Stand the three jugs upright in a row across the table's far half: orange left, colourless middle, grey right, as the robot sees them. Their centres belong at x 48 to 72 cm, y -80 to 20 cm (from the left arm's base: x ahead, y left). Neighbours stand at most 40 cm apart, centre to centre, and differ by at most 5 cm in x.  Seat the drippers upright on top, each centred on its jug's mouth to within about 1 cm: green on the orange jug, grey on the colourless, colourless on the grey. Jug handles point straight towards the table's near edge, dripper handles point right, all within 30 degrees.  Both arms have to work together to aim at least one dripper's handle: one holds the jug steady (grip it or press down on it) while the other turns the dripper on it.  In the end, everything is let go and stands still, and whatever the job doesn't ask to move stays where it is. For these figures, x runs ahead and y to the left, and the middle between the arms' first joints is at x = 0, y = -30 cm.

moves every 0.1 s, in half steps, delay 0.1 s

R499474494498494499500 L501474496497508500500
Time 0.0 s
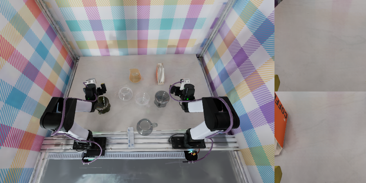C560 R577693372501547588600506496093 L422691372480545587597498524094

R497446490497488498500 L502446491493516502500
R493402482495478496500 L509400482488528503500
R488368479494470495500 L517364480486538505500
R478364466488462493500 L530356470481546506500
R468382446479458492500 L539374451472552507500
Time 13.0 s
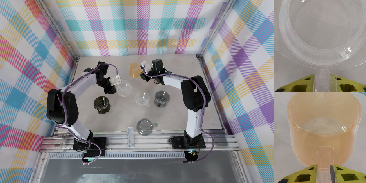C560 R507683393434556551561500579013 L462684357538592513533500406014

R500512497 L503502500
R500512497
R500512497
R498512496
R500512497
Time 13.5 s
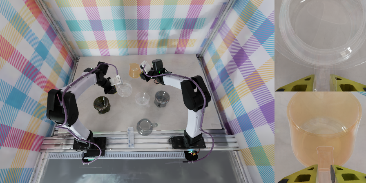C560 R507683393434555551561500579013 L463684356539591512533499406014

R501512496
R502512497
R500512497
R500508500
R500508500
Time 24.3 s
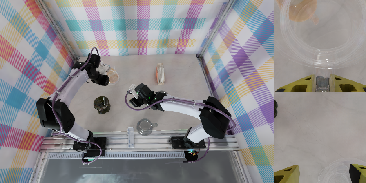C560 R496679341449571548561491579054 L450668363517593533593497462014

R562476434494462495500 L574494568510478503490
R564478431494462495500 L577494567510478503490
R567480427492462494500 L577498567510478503490
R565484426491462496500 L574500565509478504490
R566484425491460496500 L576508562509478504490
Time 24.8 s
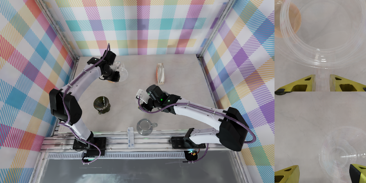C560 R508677330444575535544491590054 L466668370515592535595496469014

R569488421489460494500 L577512557506478505490
R567490420490460493500 L572516551505480506490
R569492417489458494500 L572524551505480506490
R572494414488458493500 L568534546504480508490
R572494414488460493500 L565538543504480508490
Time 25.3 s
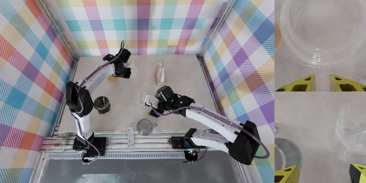C560 R521676320443580521524492597054 L483670378514592538597496475014

R568496409488458493500 L562550541504480508490
R568500406488458493500 L557558540504482508490
R568502406485458494500 L553562539506482509490
R549512417485466496500 L550570540506484509490
R530520430487472498500 L547576540507484508490
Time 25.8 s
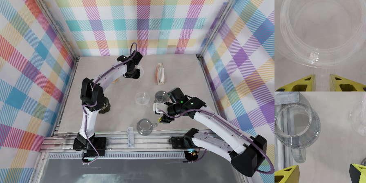C560 R533677309446584506504495600054 L496679382510593536598497481014

R517524440489478502500 L546576539510486507490
R509510457492484504500 L536572539512488504490
R501496468495490506500 L529568539515490504490
R498486476495492506500 L519544539515490504490
R498486476494494508500 L510534533514492505490
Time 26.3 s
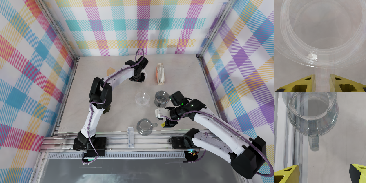C560 R537682303449586499495498600054 L503691384508593535599497485014

R500486477494496508500 L504532525510492507490
R500486477494496508500 L502530521510494507490
R499488482495498506500 L502528521510494507490
R500494487 L501528518508494509490
R500498493 L499534514506496509490
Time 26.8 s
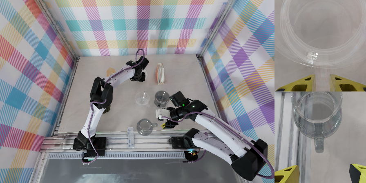C560 R536681301446584497493499600054 L504692386508592538599497487014

L498532509504498505490
L500518507
L498510506
L498504506
L498502503
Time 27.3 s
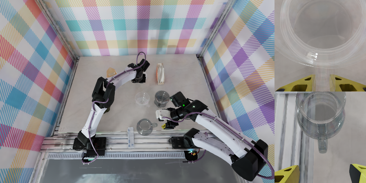C560 R536680300446584495492500600054 L504698387505592540599499488014

L494502501
L496502499
L496502499500498503525
L496500499500498503525
L495500496499500502521
